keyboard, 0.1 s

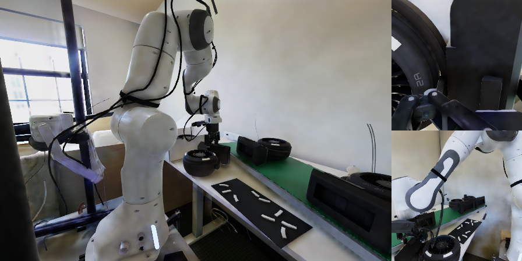R 107 300 913, 4 100 -4, 57 1 82, 85. Camera 381, 0 20 98, 100 -1 0

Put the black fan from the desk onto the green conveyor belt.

> x1
